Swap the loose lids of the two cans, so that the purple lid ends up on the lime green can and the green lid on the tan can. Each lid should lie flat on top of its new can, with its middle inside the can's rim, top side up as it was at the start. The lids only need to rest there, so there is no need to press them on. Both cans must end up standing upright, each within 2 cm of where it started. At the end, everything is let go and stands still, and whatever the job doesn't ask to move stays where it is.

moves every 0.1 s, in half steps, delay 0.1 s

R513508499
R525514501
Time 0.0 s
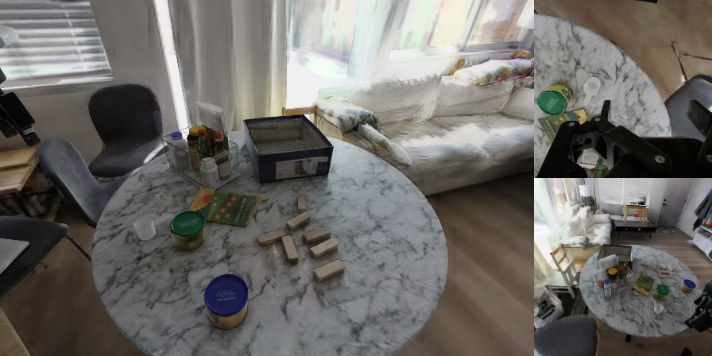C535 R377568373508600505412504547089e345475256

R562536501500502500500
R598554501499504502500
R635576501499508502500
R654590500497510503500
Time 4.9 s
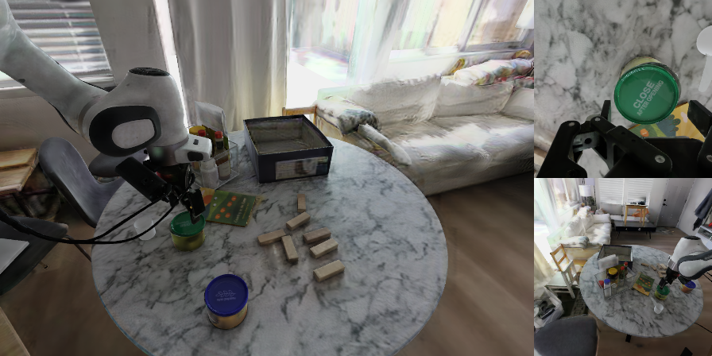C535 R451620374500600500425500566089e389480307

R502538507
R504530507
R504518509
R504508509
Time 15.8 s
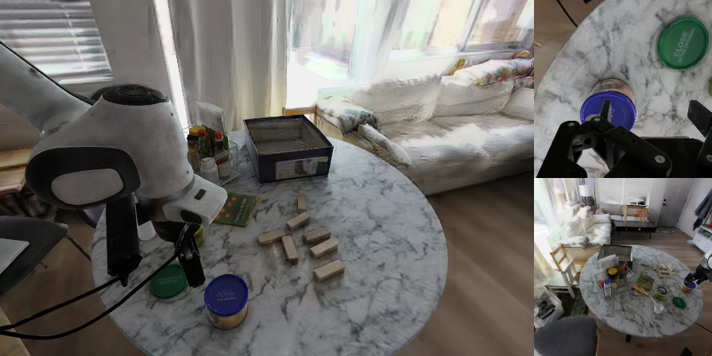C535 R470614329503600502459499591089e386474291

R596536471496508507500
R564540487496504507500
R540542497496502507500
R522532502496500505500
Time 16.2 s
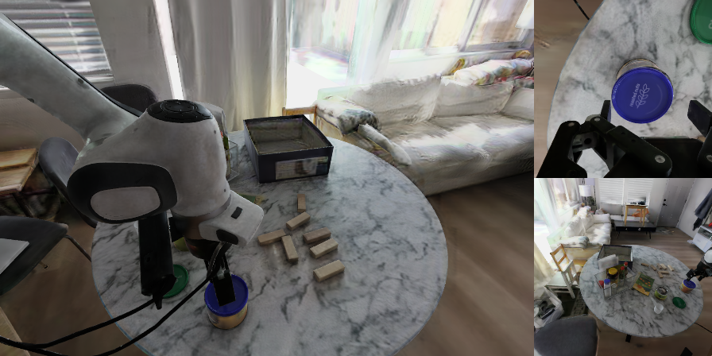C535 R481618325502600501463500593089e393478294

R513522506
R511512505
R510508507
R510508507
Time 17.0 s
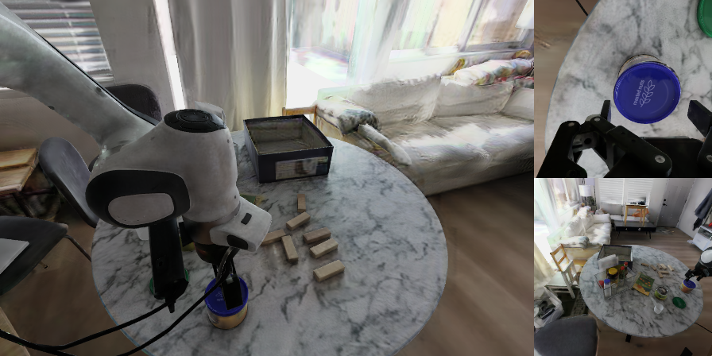C535 R482621325501600500462500593089e396480297

hold
hold
R499496498
R497496497
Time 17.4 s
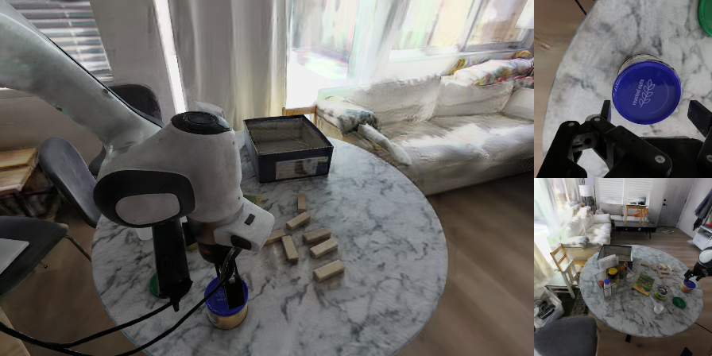C535 R483621326500600500462501593089e397480297

R497496497
R496496499
R496496501
R496496501
R496496499
R496496499
R496496499
R496498499
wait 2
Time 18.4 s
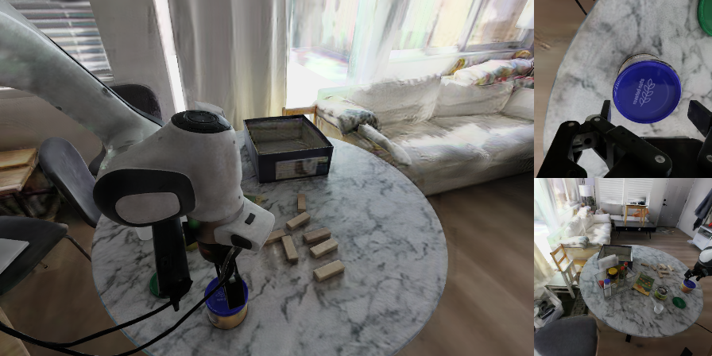C535 R483621326501600500462501593089e397480297

hold
hold
hold
hold
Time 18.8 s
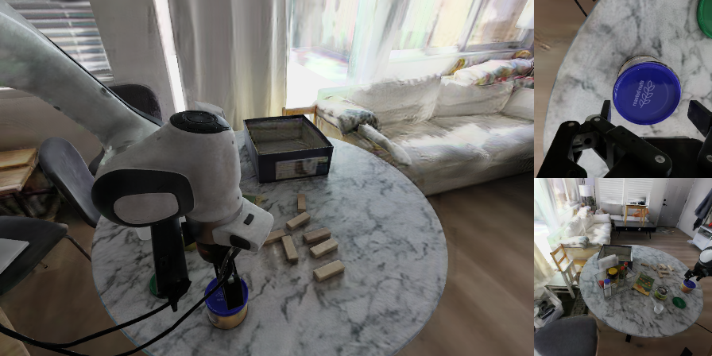C535 R482621325500600500462500593089e397480297

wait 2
R500512500
R498524501
R498530501
R501532502
R507528506
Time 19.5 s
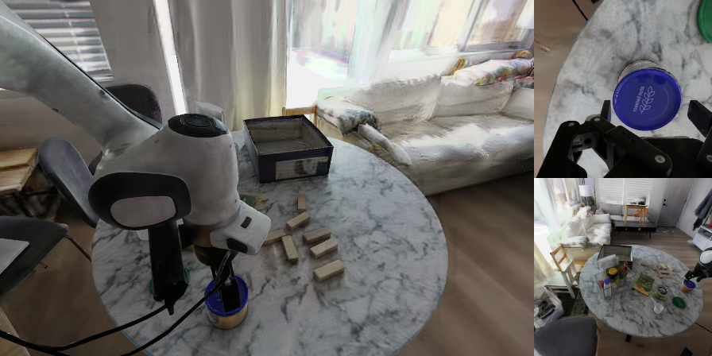C535 R481622325499600499462500593089e397480297

R510524507
R510518507
R512516508
R512514510
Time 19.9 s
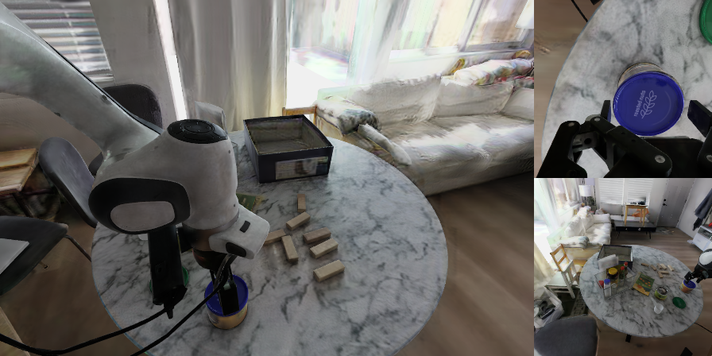C535 R480624324499600499462500593089e397481298

R512514510
R510514507
R507510504
R508506502
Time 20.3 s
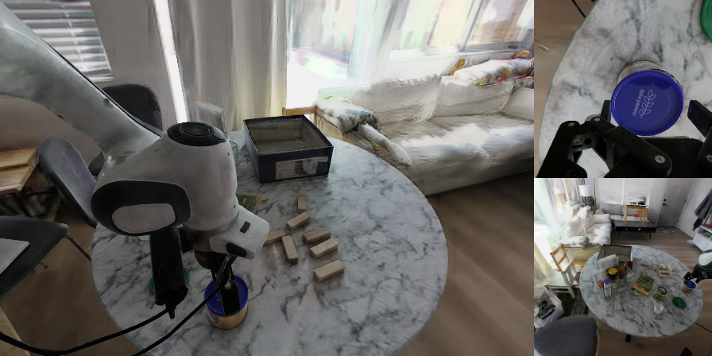C535 R481625325500600500462500593089e398481298

R508500500
R506496500
R504496499
hold
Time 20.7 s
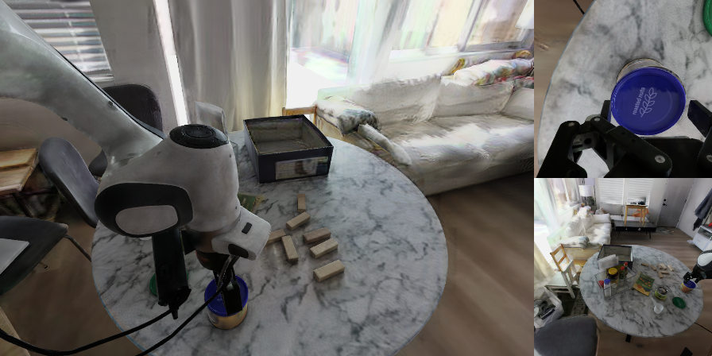C535 R482626326501600500462501593089e399482299

hold
hold
R496500499
hold
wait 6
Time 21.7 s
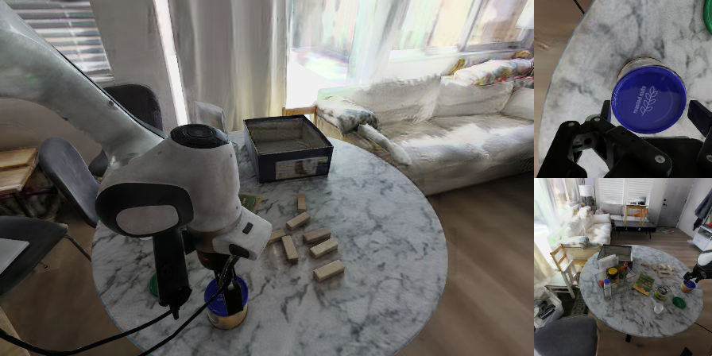C535 R482626325501600500462501593089e399482299

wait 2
R498506499
R498514501
R498518501
R500520500
R502516501
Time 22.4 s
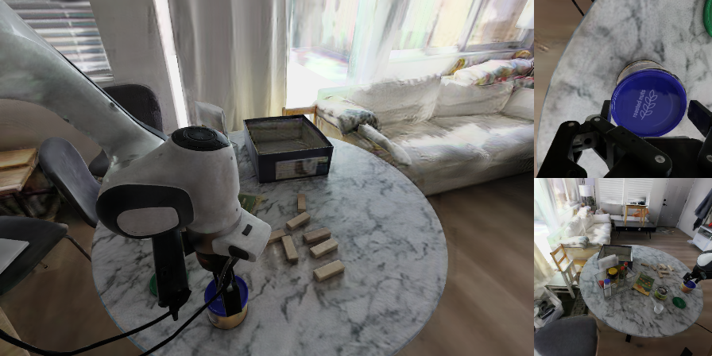C535 R481627325499600499462500593089e400482299

R506510502
R508506502
R510504503
R510502503
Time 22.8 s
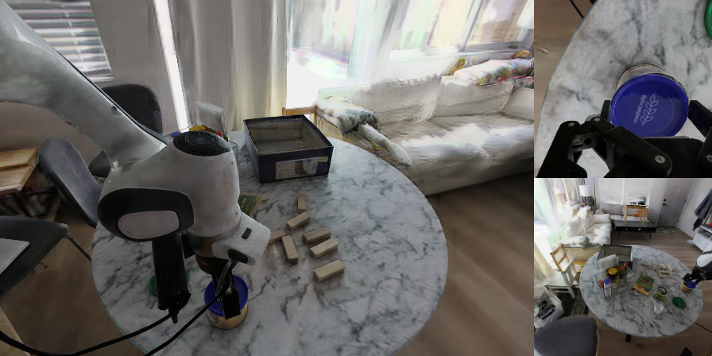C535 R480628325499600499462500593089e400482299

R510502503
R508502502
R506504502
R504504501
hold
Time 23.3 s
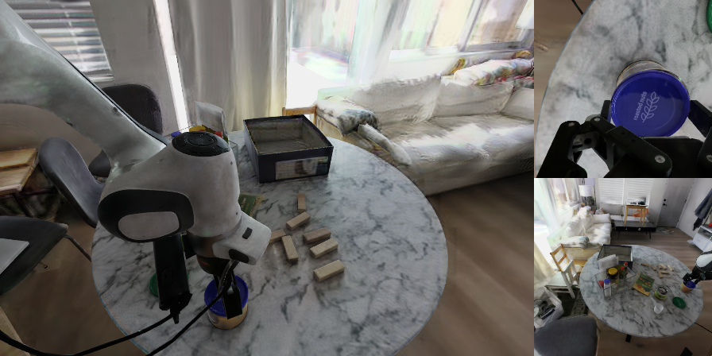C535 R481628325500600500462500593089e400483300

hold
hold
hold
hold
R500498500499500502478
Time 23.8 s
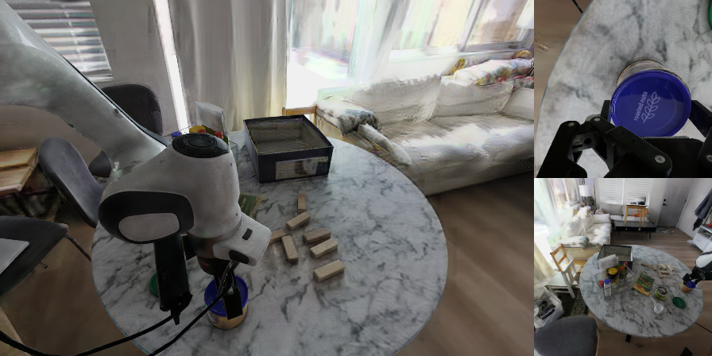C535 R482629325501600500462501593089e401483300

R500498500499500502478
R500498500499500502481
R492496498499500502484
R492484498499500502484
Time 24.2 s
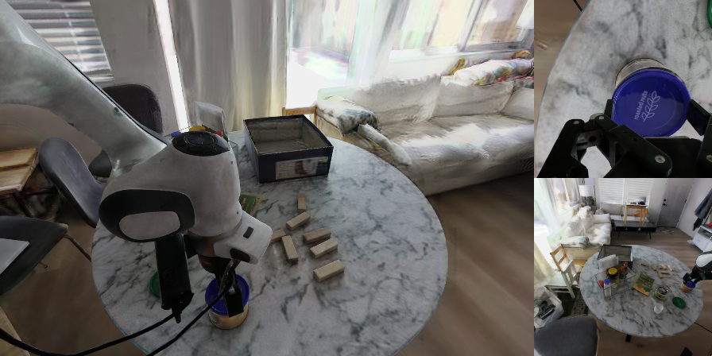C535 R482628326501600500462500593083e400482299

R492470498499500502484
R484444514499496502490
R471418529499492502490
R442420567499480504490
R418432599497472503490
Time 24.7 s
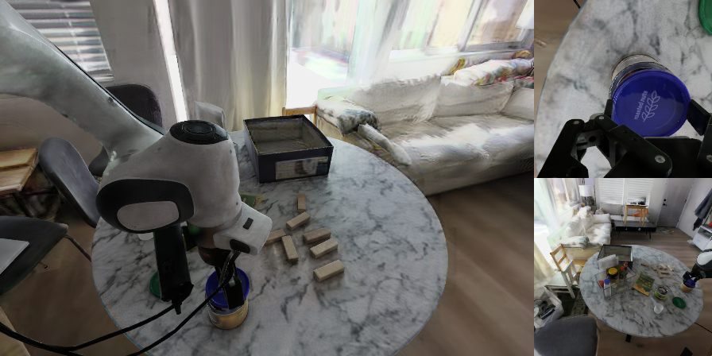C535 R481622330502600502459499591083e397481299

R397456621495466503490
R385478626495464503490
R384490623493466502490
R388494618493466502490
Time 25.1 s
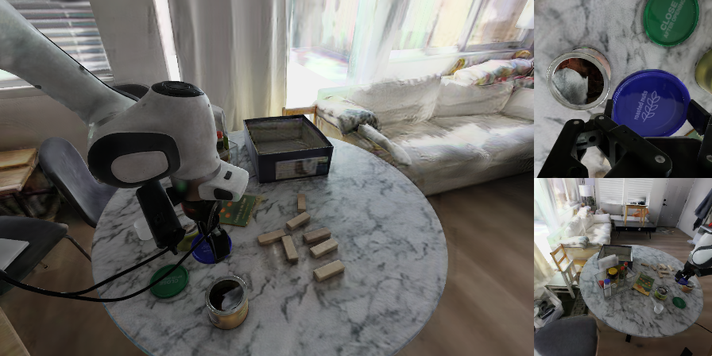C535 R468617352500600503442498581083e391478300

R399496608494468500490
R406500604494468500490
R427518581492476498490
R447536564492482498490
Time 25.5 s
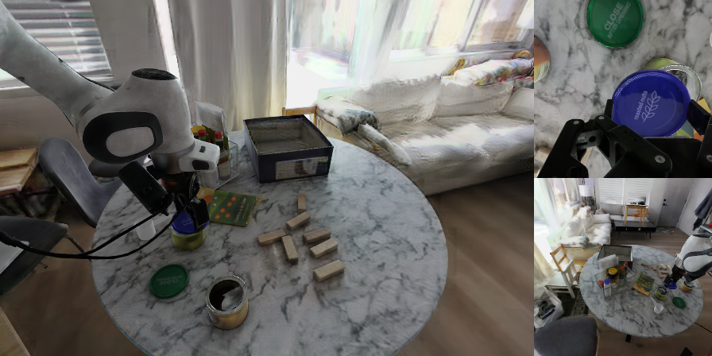C535 R454617368499600503429497571083e388478304

R473548536492490498490
R493554519494496498490
R505546505
R508536500
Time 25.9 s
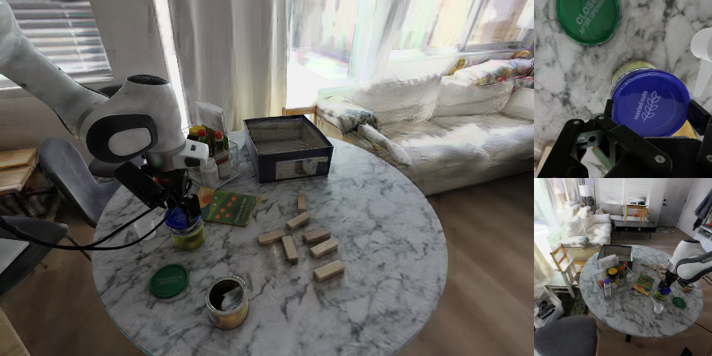C535 R448624375499600502425498566083e389481309

R508520500
R506508500
R506502500
R506500500
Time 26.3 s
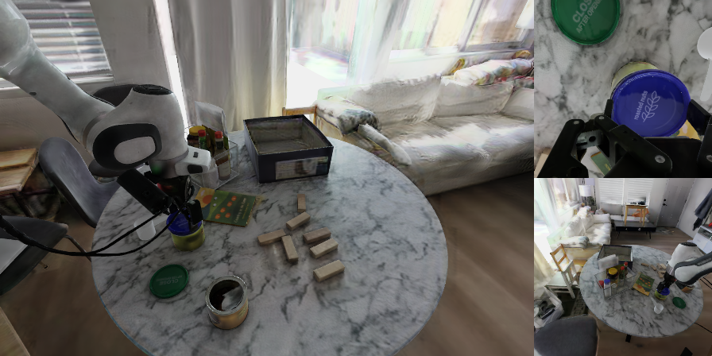C535 R448627375498600501425498566083e391482310

R505500497
R505500497
R503500497
hold
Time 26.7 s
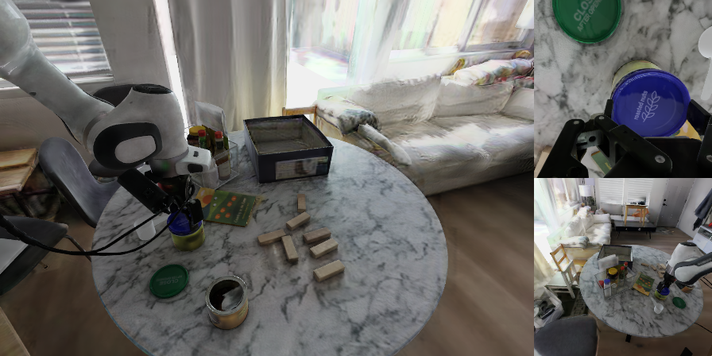C535 R449627375499600501425499566083e391482310

hold
hold
hold
R500500500498500499514
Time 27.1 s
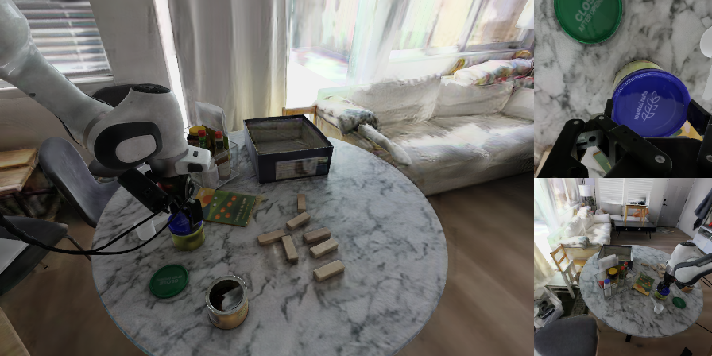C535 R449627375500600500425500566083e391482311

R500500500500500500506
R500500500500500500506
hold
R499486498
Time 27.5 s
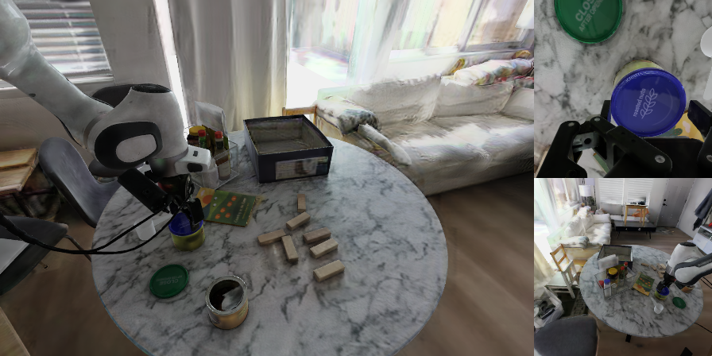C535 R449627375500600500425500566089e391482311

R499474498
R495450474500502500500
R489430445499506502500
R478434394499510502500
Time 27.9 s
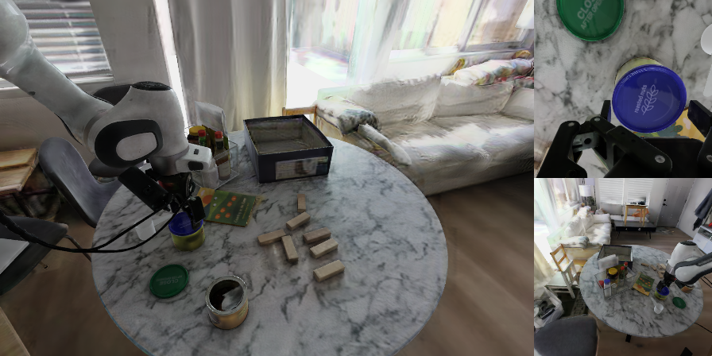C535 R450624374501600500426500567089e389481308

R467444351499514502500
R459482330499518502500
R455512327501516502500
R462556369502514499500
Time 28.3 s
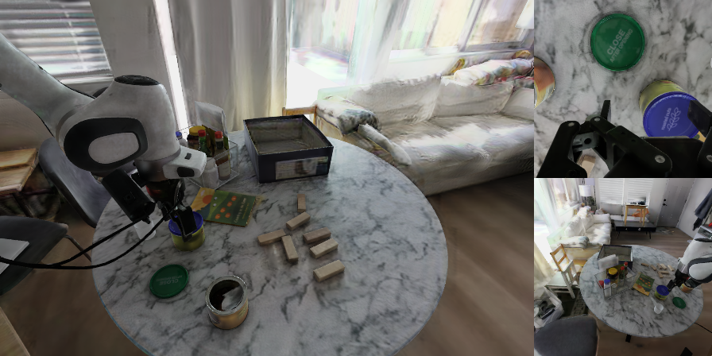C535 R449620354499600498433501574089e385476301

R469590410504512499500
R476598452504508499500
R486600477504506499500
R494580492
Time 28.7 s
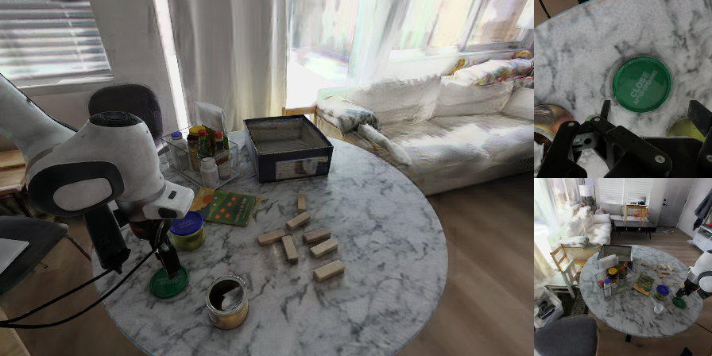C535 R445632343500600499438501578089e387477300

R497560497
R499534502
R503514505
R505502505
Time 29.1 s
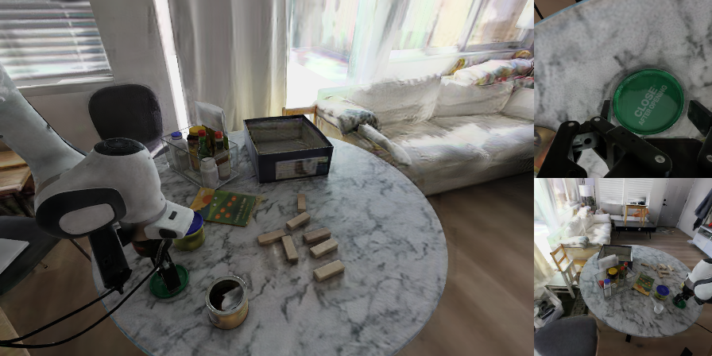C535 R444640342500600498439502579089e392481305

R503498505
hold
hold
hold
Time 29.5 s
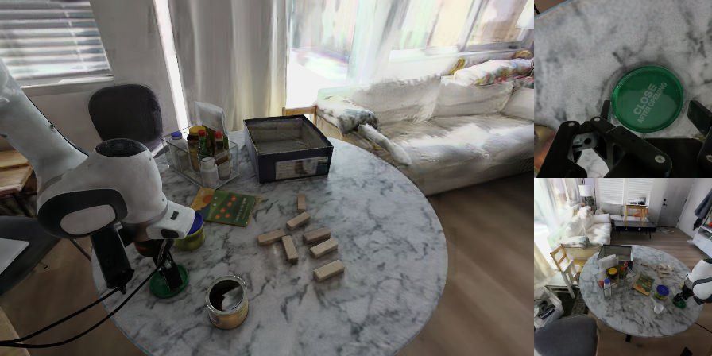C535 R445640343500600500438501579089e393481306

hold
hold
R496500499
R497500497
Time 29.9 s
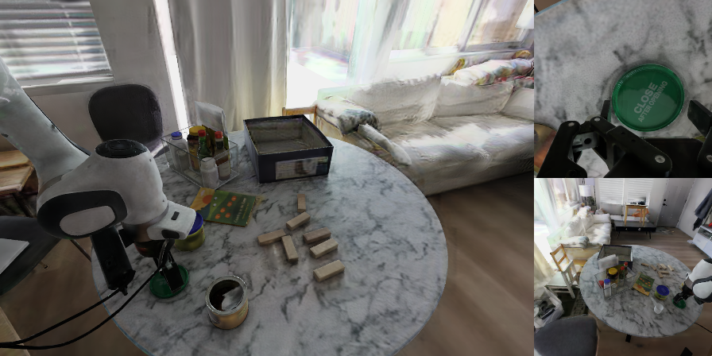C535 R445640343500600500438500578089e393481305

R497500497
R497500497
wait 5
R500504500
R500510500
R500516500
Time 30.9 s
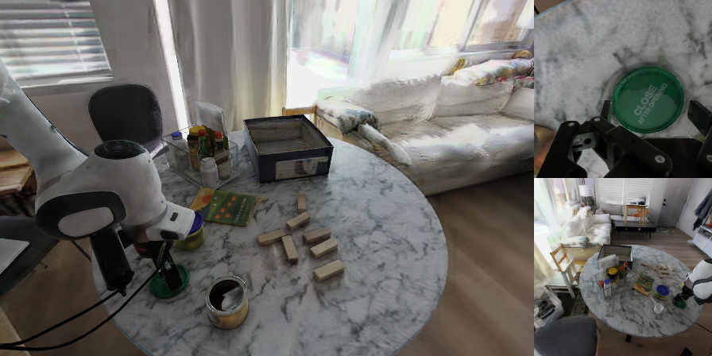C535 R445640343500600500438500578089e393481306

R500524500
R500524500
R500522500
R502516501
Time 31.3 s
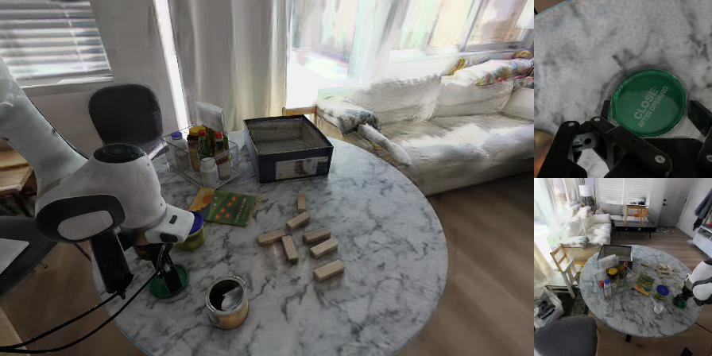C535 R444642343501600500438500579089e394482306

R504512501
R503508503
R503506503
R503506503
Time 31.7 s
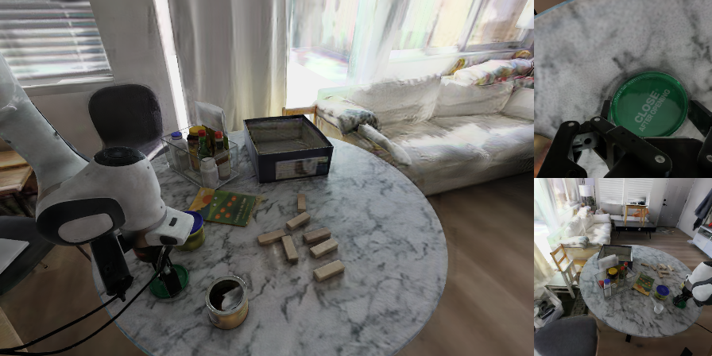C535 R444643342501600500438500579089e395482307

R505506504
R505504504
R503502503
hold
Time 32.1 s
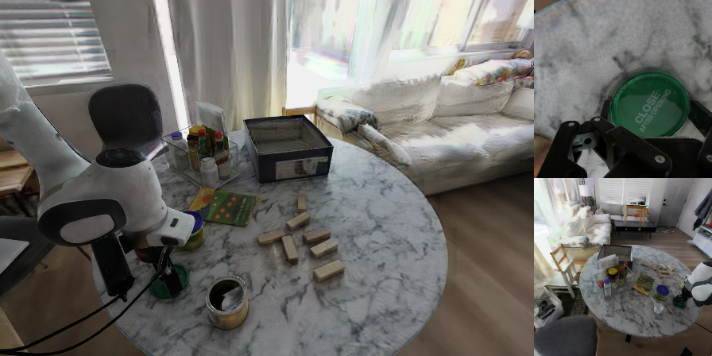C535 R444644343500600500438500578089e395483307

hold
hold
hold
R500498500499500502478
R500498500499500502478
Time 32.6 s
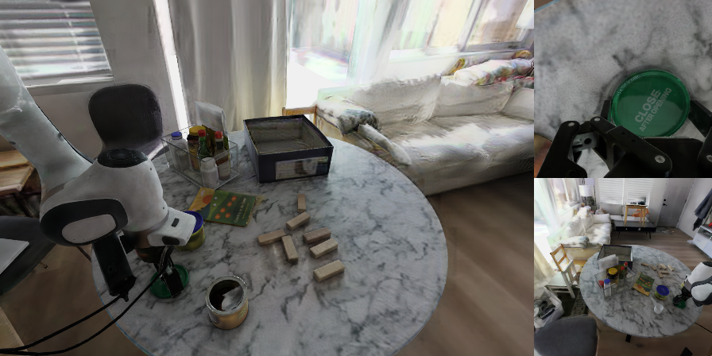C535 R445644343500600500438500578086e396483308

R500498500499500502481
R497500497498500501484
R497500497498500501484
R497500497498498501484
R497500497
hold
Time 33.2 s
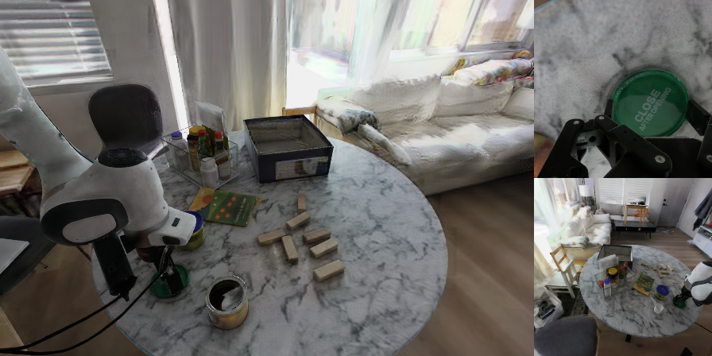C535 R445644343500600500438500578083e396483307

hold
hold
hold
hold
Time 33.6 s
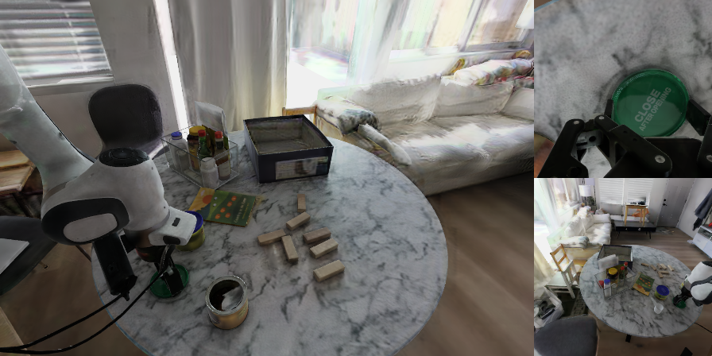C535 R445644343500600500438500578083e396483308

R499484498
R499470498
R498426499500506500490
R502384501502512499490
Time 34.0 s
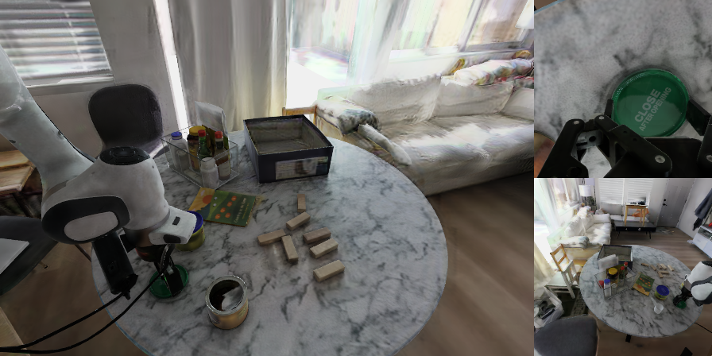C535 R444642342499600499436501577083e393481305

R523354492503520497490
R540338482503526497490
R580370458503528497490
R614410441503530497490
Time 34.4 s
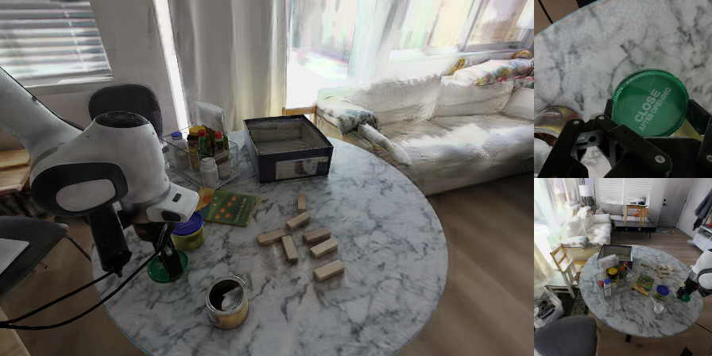C535 R450623341499600499443500582083e386476297

R641456428502532499490
R655490423500530500490
R640526438500524500490
R623552456500520500490
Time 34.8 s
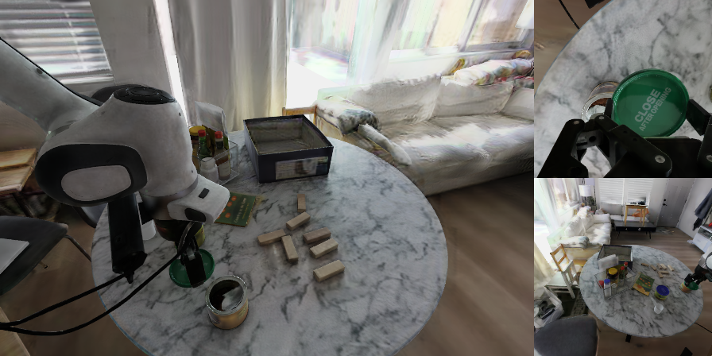C535 R470615329501600499457501590083e387475293

R583568480501512502490
R553572496502508501490
R533560507
R523544513
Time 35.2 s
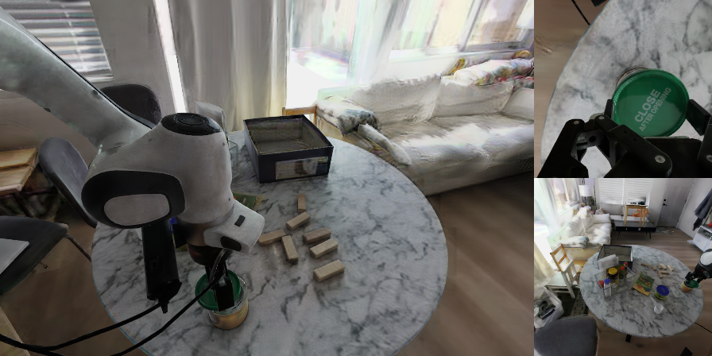C535 R479624324499600497461502592083e396480298

R517526513505502497490
R515512515507502496490
R515506515507502496490
R513504514507502496490
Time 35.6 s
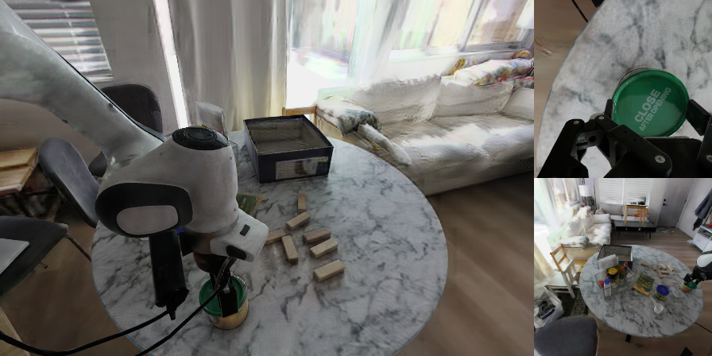C535 R479627325498600497461502592083e399482300

R513504512505502495490
R511504512505502495490
R510504509505502497490
R507504504
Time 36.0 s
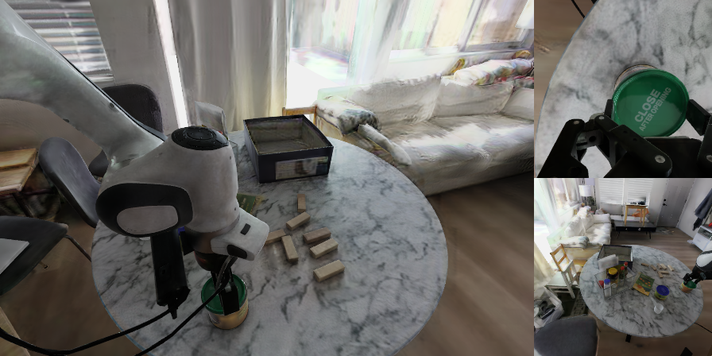C535 R480627326500600499462501592083e399482300

R506502502
hold
hold
hold
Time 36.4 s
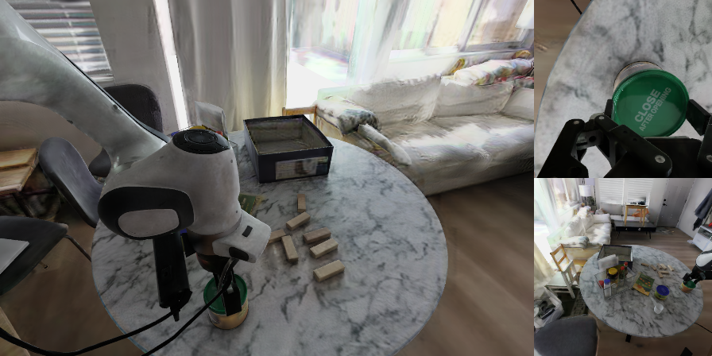C535 R481628326500600500462500592083e400482300

hold
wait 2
R498500499500500500514
R498500499500500500506
R498500499500500500506
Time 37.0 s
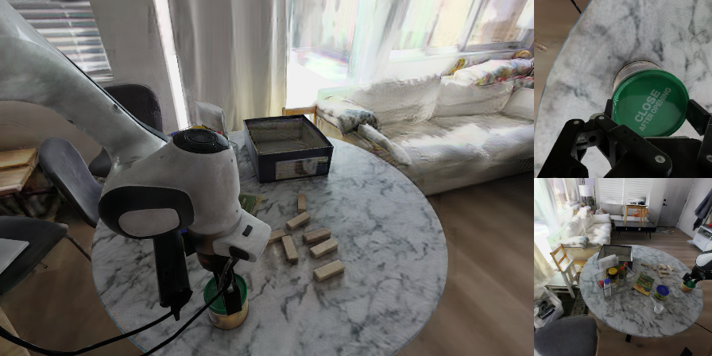C535 R481628326500600500462500592089e400482300

hold
R498488499
R498478499
R498448499
R496420499
